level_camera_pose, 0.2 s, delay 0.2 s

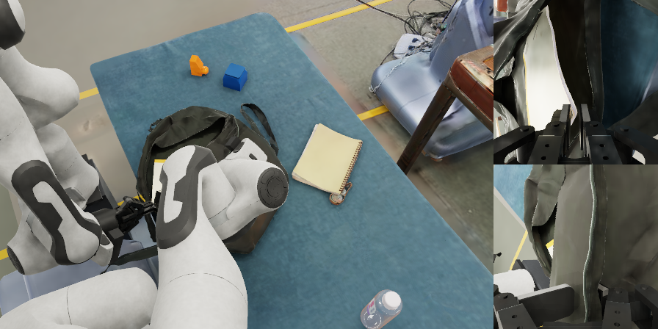R -107 846 520, -46 72 52, 68 67 -31, 0. L -261 970 492, 63 48 61, -34 88 -34, 8. Camera 1048, 0 84 54, 100 0 0
R473711380454572552568567469000 L435742373563548561466588466008

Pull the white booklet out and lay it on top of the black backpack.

R473711380454572552569566469000 L435742373563548561466588466000
